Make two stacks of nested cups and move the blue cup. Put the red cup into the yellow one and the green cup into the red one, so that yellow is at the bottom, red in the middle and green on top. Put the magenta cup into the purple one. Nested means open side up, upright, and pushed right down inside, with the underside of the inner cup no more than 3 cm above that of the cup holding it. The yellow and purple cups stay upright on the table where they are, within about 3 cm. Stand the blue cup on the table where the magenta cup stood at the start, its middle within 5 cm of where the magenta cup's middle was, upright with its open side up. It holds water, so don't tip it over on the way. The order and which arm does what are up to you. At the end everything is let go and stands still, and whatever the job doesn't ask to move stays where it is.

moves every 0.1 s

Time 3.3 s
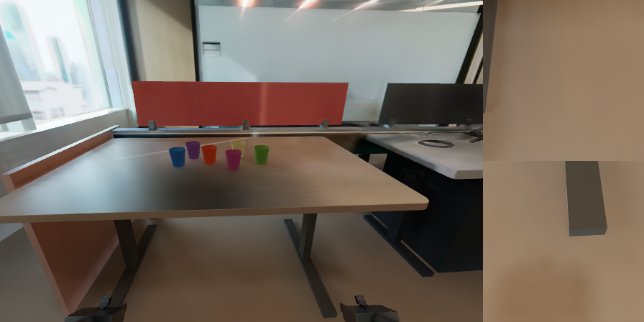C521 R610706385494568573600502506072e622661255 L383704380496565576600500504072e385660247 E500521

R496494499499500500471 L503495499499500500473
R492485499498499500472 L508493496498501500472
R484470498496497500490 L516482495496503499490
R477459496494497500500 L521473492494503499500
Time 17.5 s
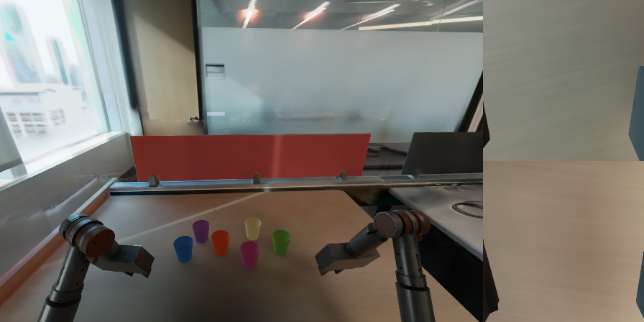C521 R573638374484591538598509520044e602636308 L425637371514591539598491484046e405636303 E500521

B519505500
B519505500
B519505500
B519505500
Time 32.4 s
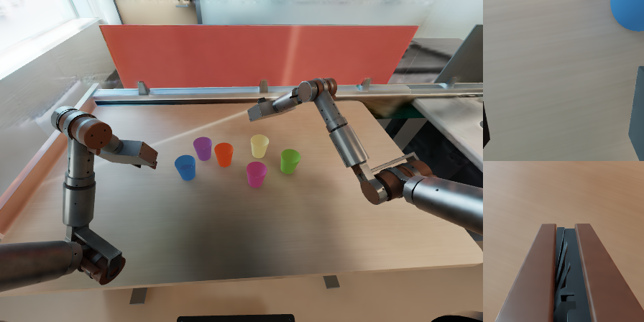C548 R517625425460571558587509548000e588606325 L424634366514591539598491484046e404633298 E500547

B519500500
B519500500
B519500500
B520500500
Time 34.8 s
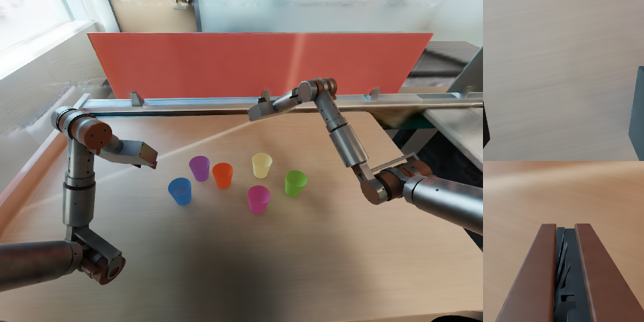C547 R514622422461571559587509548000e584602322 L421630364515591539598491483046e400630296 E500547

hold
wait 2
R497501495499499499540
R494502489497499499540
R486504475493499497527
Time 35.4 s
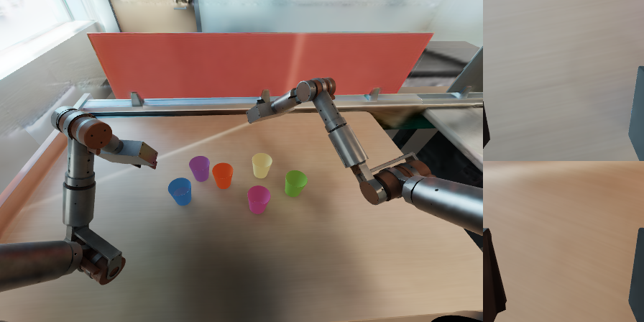C547 R513623418461574555587510548040e583602322 L421630364515591539598491483046e400630296 E500547

R480506464490499496500
R472507453488498494500
R468509445486498493500
R466509443485498493500
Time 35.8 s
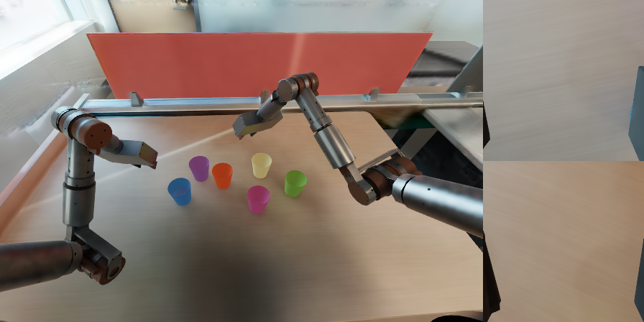C547 R502627396468587538587511548042e574599320 L421630364515591539598491483046e400630296 E500547

R466509443485498493500
R470507450487498494500
R475506458489498495500
R483504472492499497500
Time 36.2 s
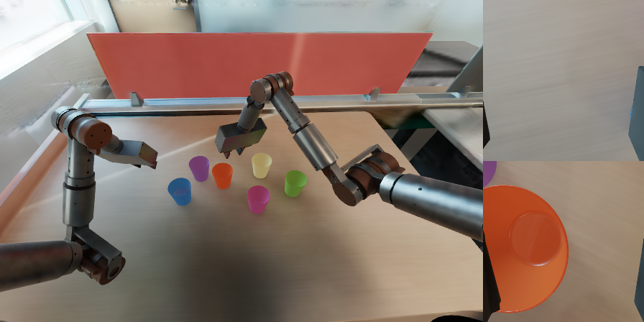C547 R492630378475594522587512548042e563595317 L421630364515591539598491483046e400630296 E500547

R489501483496500499500
R496501492
R499501498e502497503
Re503496503
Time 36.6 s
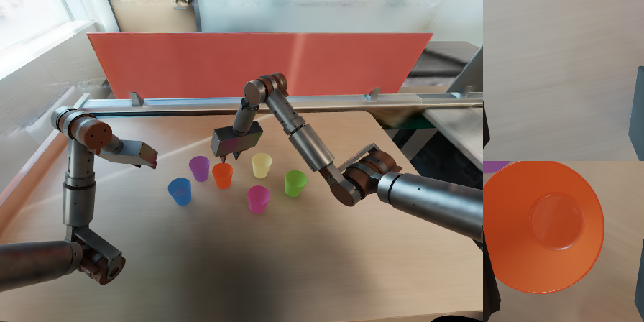C547 R489631373476595518587513548042e561594316 L421630364515591539598491483046e400630296 E500547

hold
hold
hold
R500505501
R501511502
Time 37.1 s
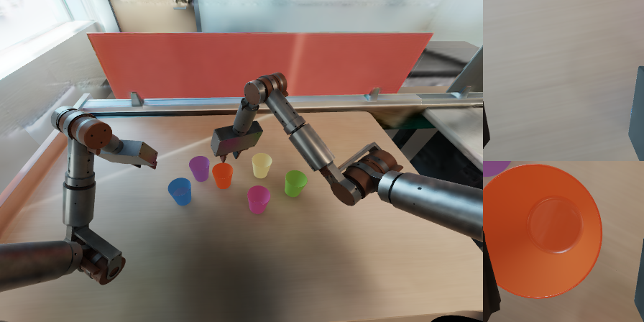C547 R489631374476595519587513548042e561594317 L421630364515591539598491483046e400630296 E500547

R502525504499500499500
R503535507
R502535504
R501533501
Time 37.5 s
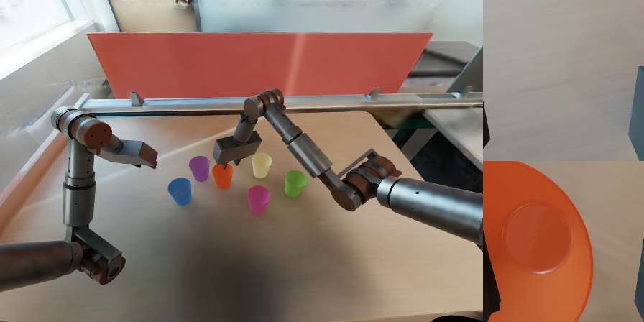C547 R489644376476595518587513547042e563598315 L421630364515591539598491483046e400630296 E500547

R501525499e508506500
R501517499e508503502
R502508501
R501502500
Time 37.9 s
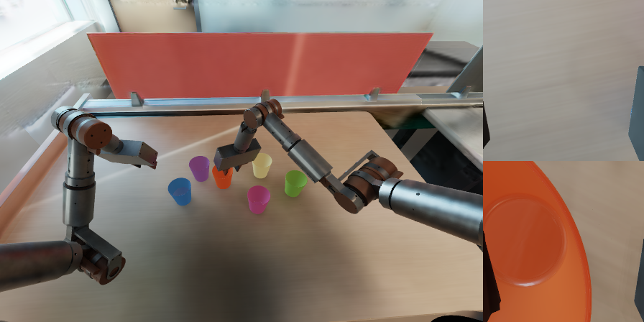C547 R490651376477596518587512548042e564600315 L421630364515591539598491483046e400630296 E500547

hold
hold
hold
R500500500500500500460
R500500500500500500460
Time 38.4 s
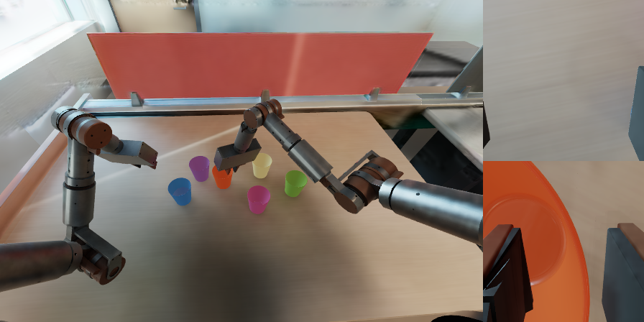C547 R490651376477596518587512547014e565600315 L421630364515591539598491483046e400630296 E500547

R500500500500500500477
R500500500500500500494
R500499500500500500494
R500499500500500500494
R500496500
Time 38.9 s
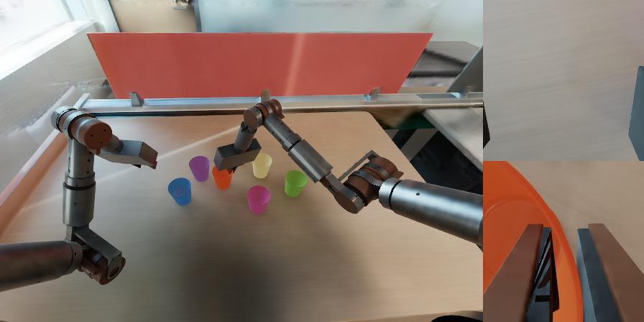C547 R490651376477596518587512547006e565600315 L421630364515591539598491483046e400630296 E500547

R500493500
R500491500
R500490500
R500494500
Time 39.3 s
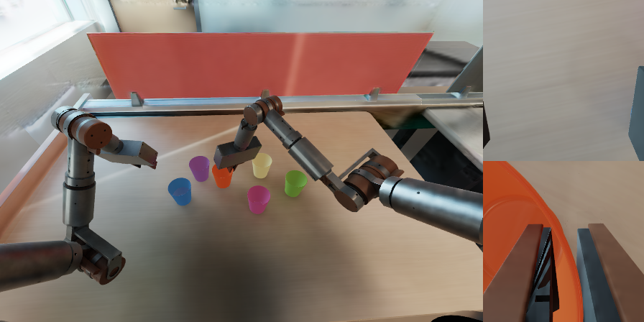C547 R490648375477596518587512548006e564599316 L421630364515591539598491483046e400630296 E500547

R500498501
hold
hold
R500494500
R500489500
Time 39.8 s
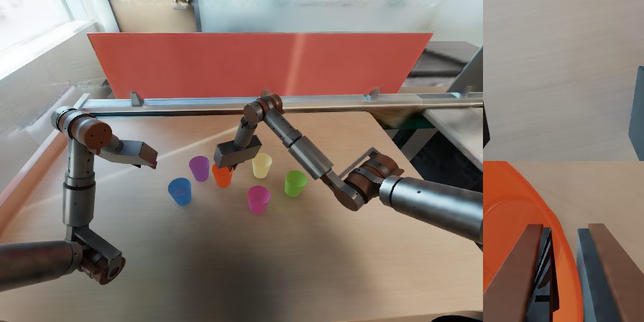C547 R490647375478596518587512548006e564598316 L421630364515591539598491483046e400630296 E500547

R503477501
R505466502
R515460508
R524458511
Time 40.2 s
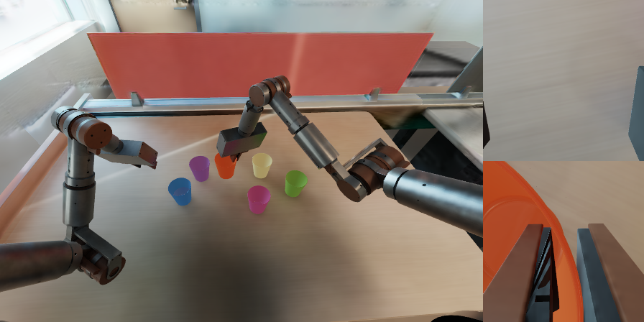C547 R495633377478596517587512548006e567593320 L421630364515591539598491483046e400630296 E500547

R536468515
R543478518
R549490519
R550496519
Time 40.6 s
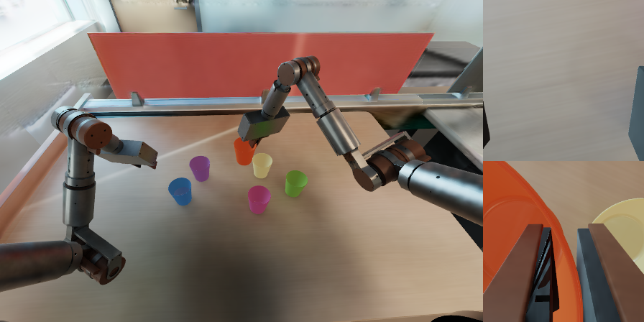C547 R510624384477596518587512548006e576592325 L421630364515591539598491483046e400630296 E500547

R545499517
R538500515
R526500510
R516500506
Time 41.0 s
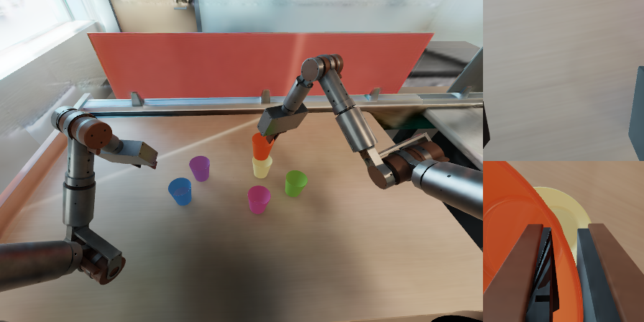C547 R526624390477596518587512547006e587593327 L421630364515591539598491483046e400630296 E500547

R507500503
R502500501
hold
hold
R500507500500500501494
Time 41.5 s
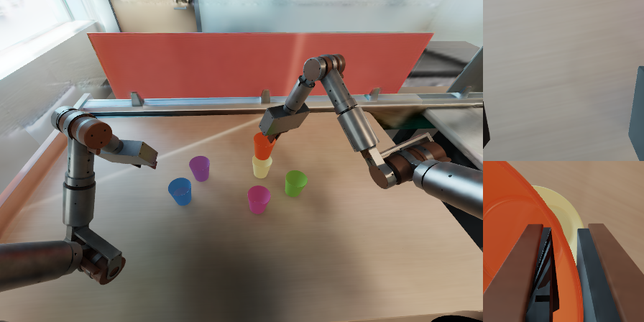C547 R527625391477596518587512547006e588594327 L421630364515591539598491483046e400630296 E500547

R501513500
R502525499
R501534499
R500532499
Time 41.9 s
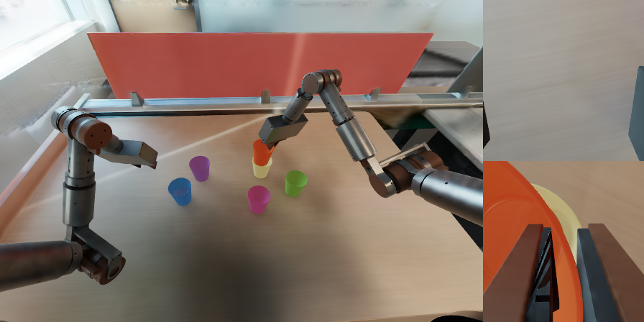C547 R527633391475595519587513547006e590599325 L421630364515591539598491483046e400630296 E500547

R500526499
R501519499
R501516499
R500509500500501500538
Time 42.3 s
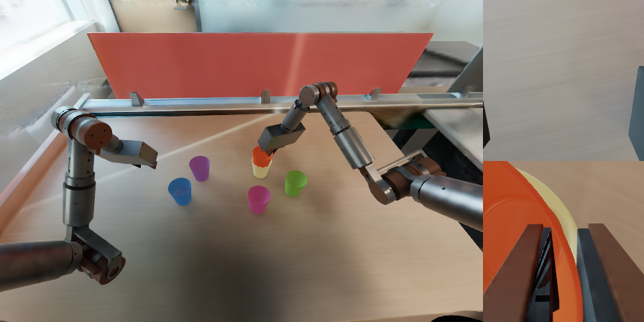C547 R527642390476595518587513547014e590603323 L421630364515591539598491483046e400630296 E500547

R500503500500501500538
R500500500500500500522
hold
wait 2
R500493500
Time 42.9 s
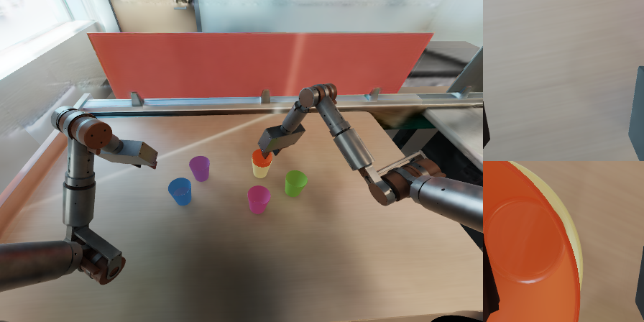C547 R528643390476595518587513547043e591603322 L421630364515591539598491483046e400630296 E500547

R500486500
R503475497
R506467494
R518475485
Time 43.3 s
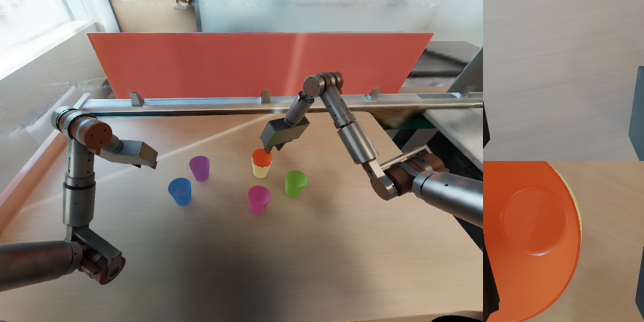C547 R530633388476595518587513547043e593601324 L421630364515591539598491483046e400630296 E500547

R528485476
R540496466
R547501459
R545503463
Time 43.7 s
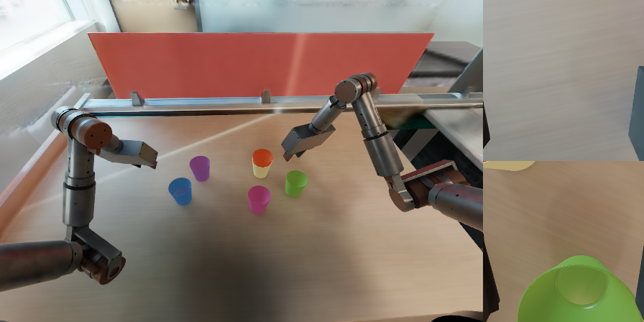C547 R546630373476595518587513547043e607609320 L421630364515591539598491483046e400630296 E500547

R538503468501500499500
R525502478
R516502487
R508500495
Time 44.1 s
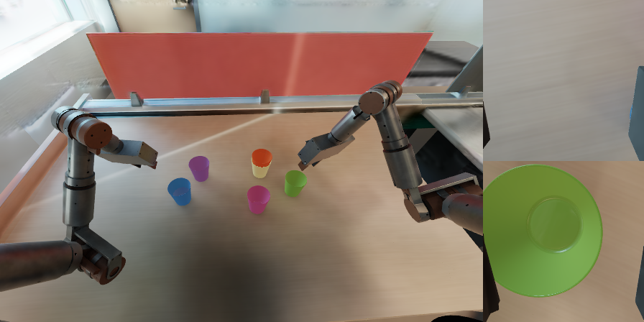C547 R556630365477595519587512548043e616613316 L421630364515591539598491483046e400630296 E500547

R502500499
hold
hold
R501506501
R501511503
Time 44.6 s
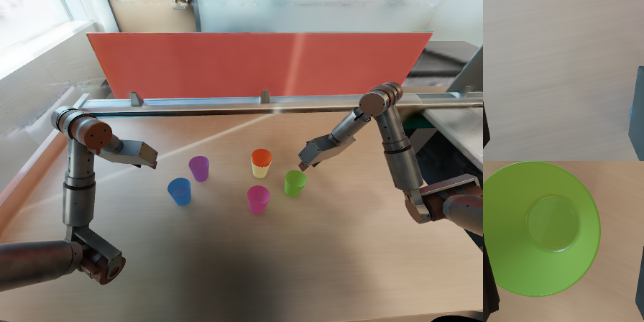C547 R556632365476595519587512547043e617614315 L421630364515591539598491483046e400630296 E500547

R501524505
R502535507499500500500
R503537503
R502534500
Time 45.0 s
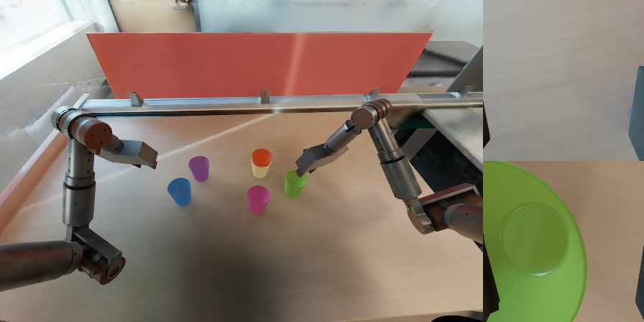C547 R557643368476595519587513547043e619618310 L421630364515591539598491483046e400630296 E500547

R501525499
R500517498
R500509499
R500503499
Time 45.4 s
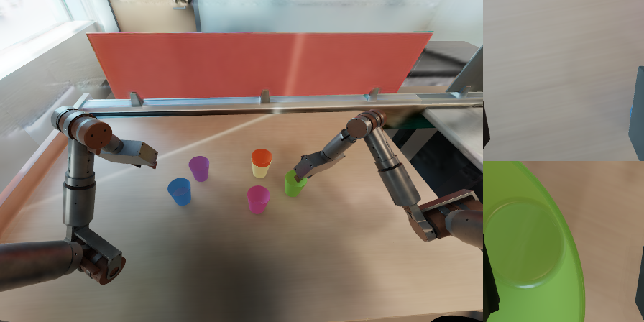C547 R557651368476595519587513547043e620622307 L421630364515591539598491483046e400630296 E500547

R500500500
hold
hold
R500500500500500500460
R500500500500500500460
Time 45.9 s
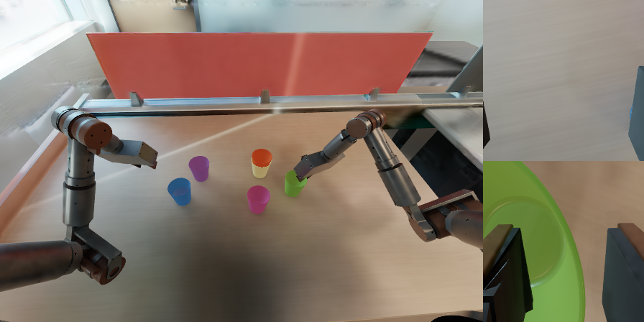C547 R557651368476595519587513547014e620622307 L421630364515591539598491483046e400630296 E500547

R500500500500500500477
R500499500500500500494
R500500500500500500494
R500500500500500500494
R500496500
R500492500
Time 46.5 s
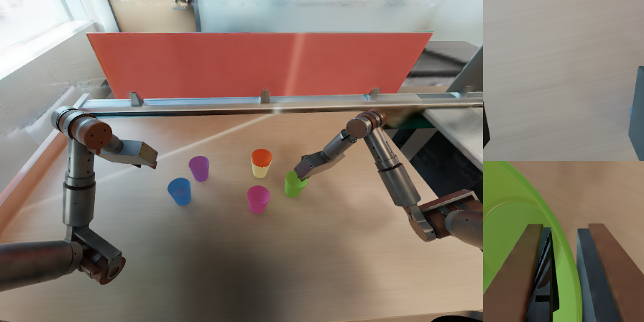C547 R557650367477596518587512547006e620621307 L421630364515591539598491483046e400630296 E500547

R500491500
R500490500
R500494500
hold
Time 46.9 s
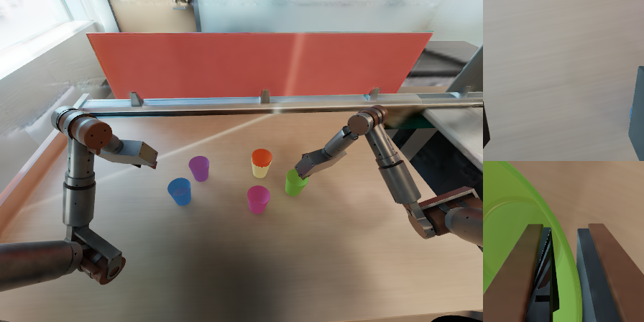C547 R557648367477596518587512547006e619620308 L421630364515591539598491483046e400630296 E500547

hold
hold
R500495500
R500489500
R498477502
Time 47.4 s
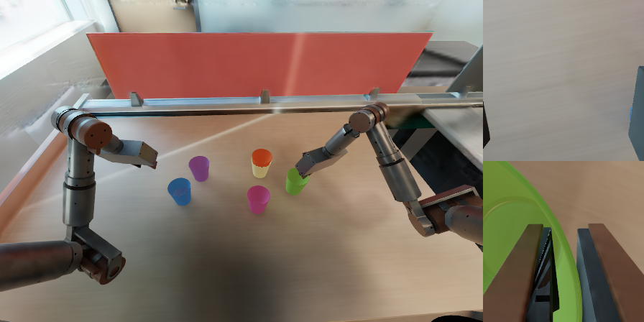C547 R557645367477596518587512547006e618618310 L421630364515591539598491483046e400630296 E500547

R497466503
R490456509
R483451514
R472457522
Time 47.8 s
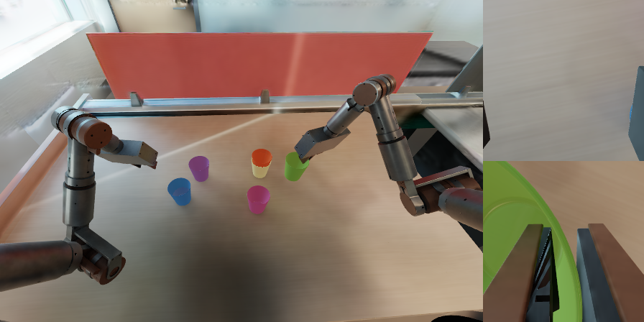C547 R552627372477596518588513547006e611609320 L421630364515591539598491483046e400630296 E500547

R465465528
R459477531
R456486533
R461493528
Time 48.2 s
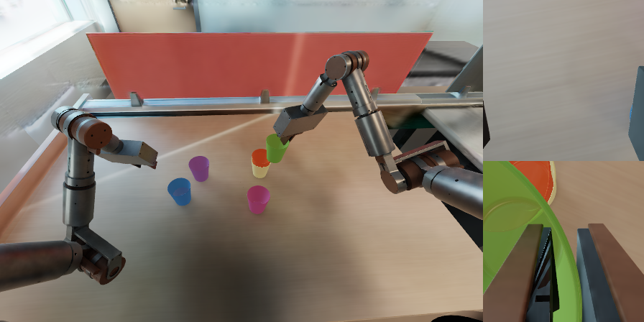C547 R535619384476595518588513547006e596596327 L421630364515591539598491483046e400630296 E500547

R467497523
R478498515
R487498509
R494499504
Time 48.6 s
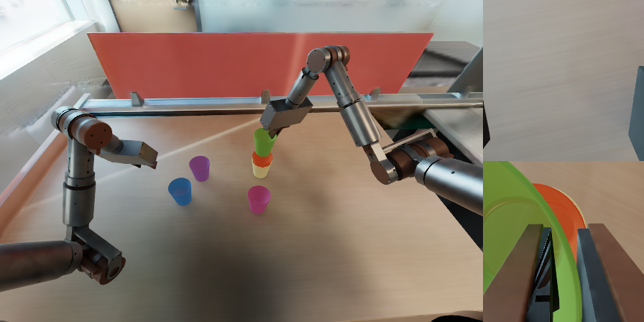C547 R527619390476595518587513547006e588590329 L421630364515591539598491483046e400630296 E500547

hold
hold
hold
R501507500
R503513500
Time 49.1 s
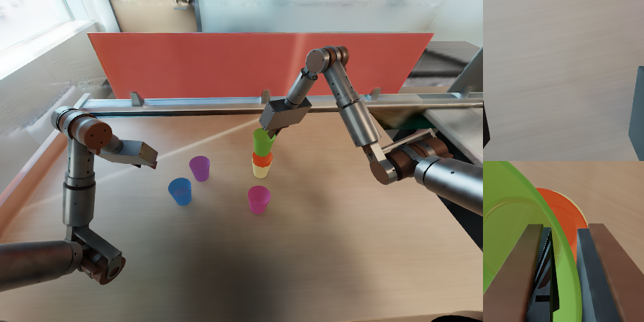C547 R527620390476595518587513547006e588591328 L421630364515591539598491483046e400630296 E500547

R502525499
R502534499
R501532499
R501525499
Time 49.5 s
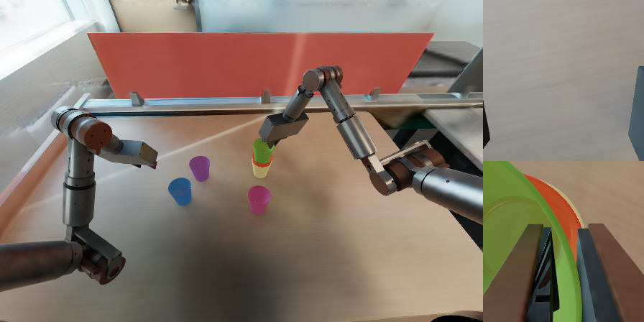C547 R527632390476595518587513547006e590598325 L421630364515591539598491483046e400630296 E500547

R501519499
R500516499
R500509500500499500538
R501503500500499500538
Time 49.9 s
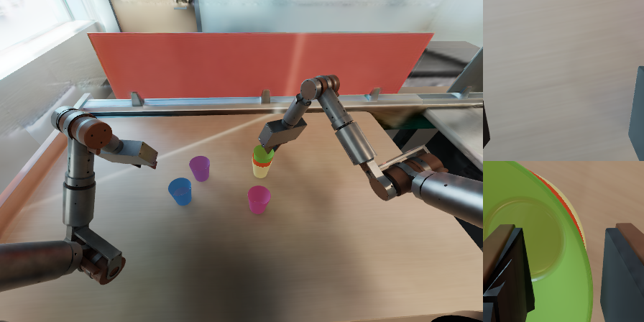C547 R527637390476595518587513547032e590600324 L421630364515591539598491483046e400630296 E500547

R500500500500500500522
hold
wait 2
R500494500 L506500499
R500488500 L511500498499501500500
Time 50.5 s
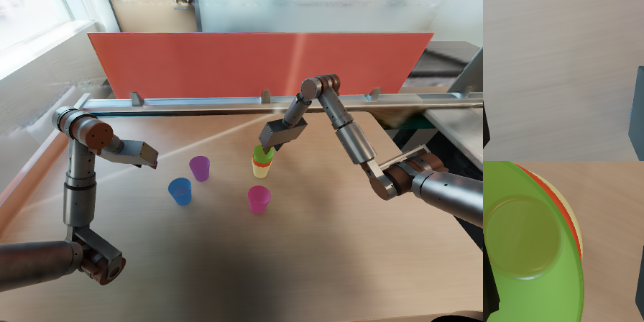C547 R528637390477596518587512547043e590600324 L421630364514591540598492484046e401630296 E500547

R503477499 L525499495499503501500
R506468498 L536499493499503501500
R518473496 L549499490498505500500e516494504
R529480492 L558499488497506500500e517491507
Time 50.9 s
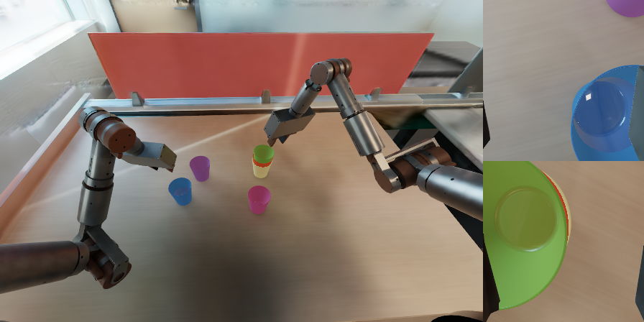C547 R533625388477595518587512548043e594597326 L439631361516592536597492479046e409628297 E500547

R545490487 L562499487497507501500
R555495484 L563498487497507500500
R561499482 L563498487497507500500e523486508
R561498482 L563498487498507500500e518483511
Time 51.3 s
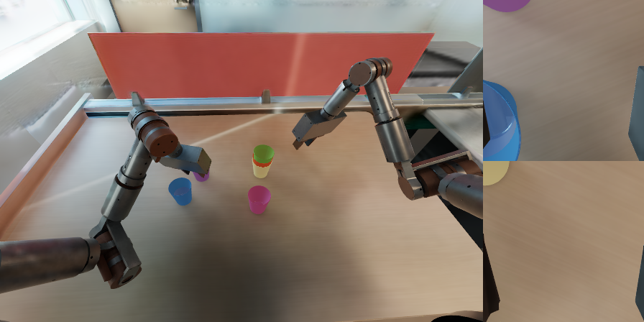C547 R556622381476595518587512548043e611602324 L466630356519594530595490470046e420622300 E500547

R552498485 L562498488498507501500
R543499487 L563498487497506501500
R529500491 L562498487497506500500e525476509
R518500495 L561498487497507500500e519473514
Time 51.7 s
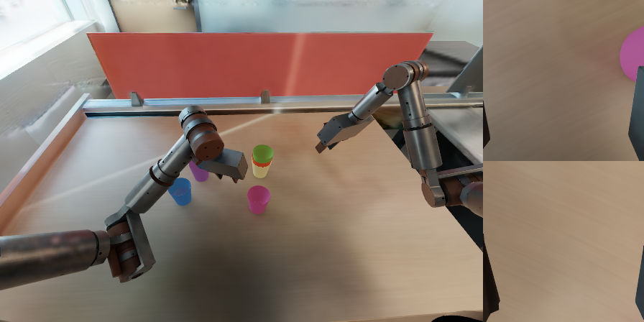C547 R571622377476595519587512547043e624604321 L490630351521595524592489462046e430615302 E500547

R508500498 L550498490498506501500
R502500500 L542497491499504501500
L528498495e502478517
L516498498500502500500e498483514
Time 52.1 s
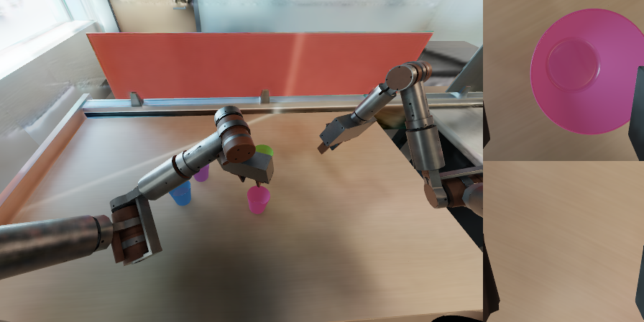C547 R572622377477595518587512547043e626604320 L509630348522595520589489457046e434605308 E500547

L506499500
Re504496501
Re504496501
hold
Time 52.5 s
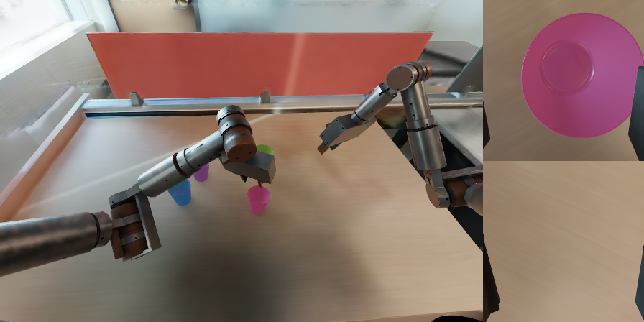C547 R572622377476595518587512548043e626604320 L510630348522595520589488456046e434603309 E500547

hold
hold
L499505501
L498511502
L496524504e482504508
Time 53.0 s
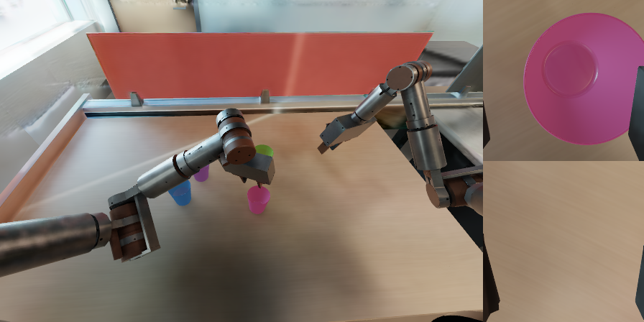C547 R572622377476595518587512548043e626604320 L509633349523595520589488456046e432605309 E500547

L495535506e477506509
L494536505
L497533501
L499525500
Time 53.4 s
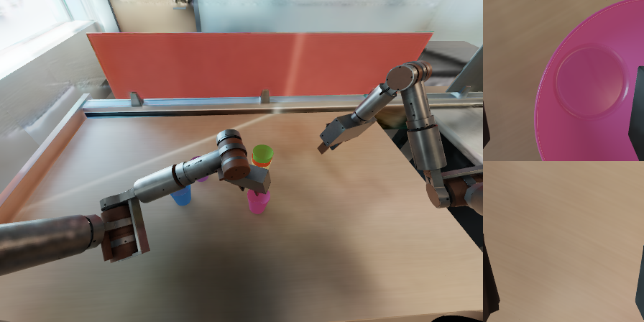C547 R572622377476595518587512548043e627604320 L508647350523595520589488456046e426608310 E500547

L499517500
L499508499e495499503
L499502499e496497504
hold
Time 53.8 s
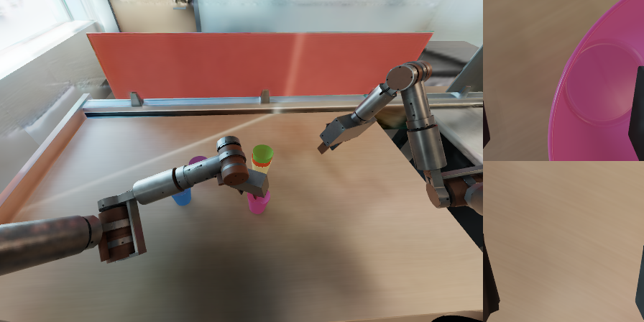C547 R572622377476595518587512548043e627604320 L507651350522595520589489456046e424609310 E500547

hold
hold
L500500500500500500460
L500500500500500500460
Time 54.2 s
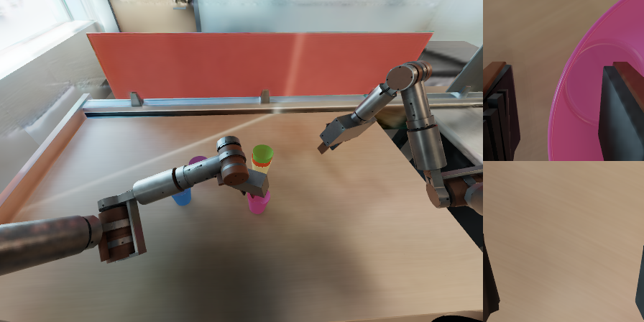C547 R572622377476595518587512548043e627604320 L507651350522595520589489456016e424609310 E500547

L500500500500500500475
L500500500500500500494
L500500500500500500495
L500500500500500500495
L500500500500500500495
L500496500
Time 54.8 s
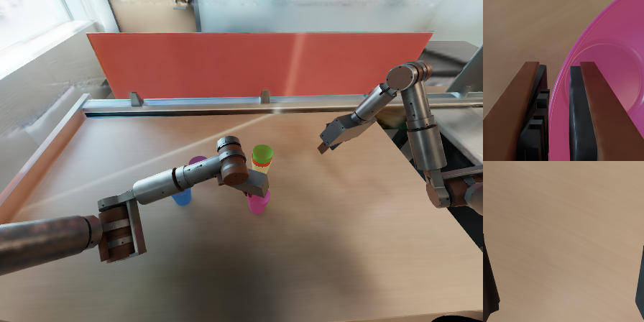C547 R572622377476595518587512548043e627604320 L507650350522595520589489456006e424609311 E500547

L500492501
L500490501
L501490500
L501495500
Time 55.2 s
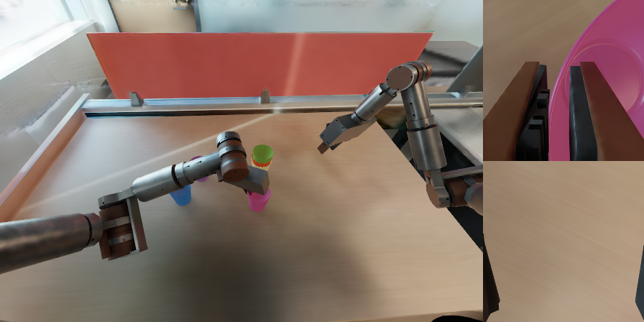C547 R572622377476595518587512548043e627604320 L507647350522595520589489456006e425608311 E500547

hold
hold
hold
L500494500
L500489500
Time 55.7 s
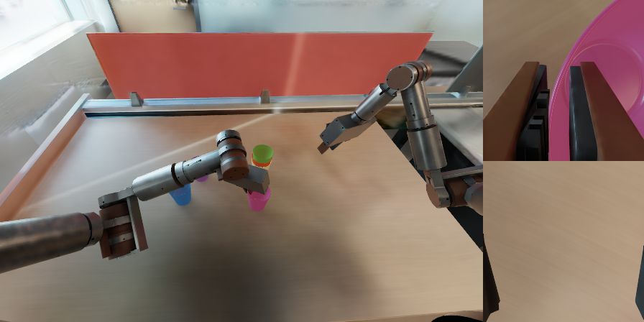C547 R572622377476595518587512548043e627604320 L507646350522596520589489456006e425607312 E500547

L498477502
L495467503
L487460510e493477519
L480458515e486473523
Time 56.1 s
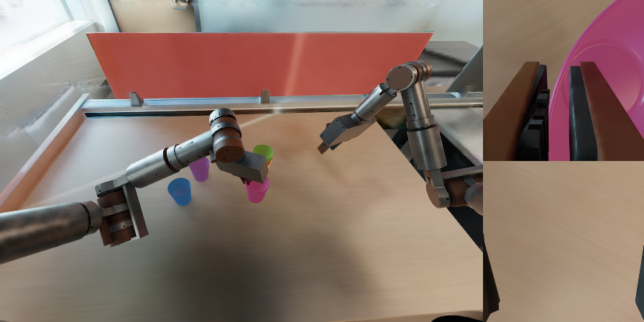C547 R572622377476595518587512548043e627604320 L505634351522596519589488456006e425601316 E500547

L468467524
L460477528
L454489531
L453496532
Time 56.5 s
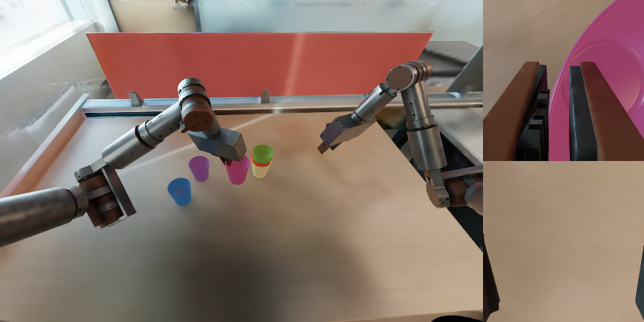C547 R572622377476595518587512548043e627604320 L489623362522595520589489456006e413596323 E500547

L452499532e460495511
L452499532e461495509
L451500533
L452500532
